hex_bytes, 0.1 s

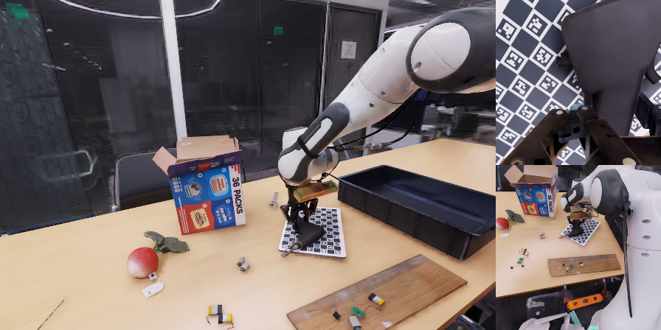R 176 483 739, 10 99 -3, -93 8 -36, 45. Camera 506, -1 32 95, 100 2 0

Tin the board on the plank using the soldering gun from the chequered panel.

8207EF75C800800800F1D
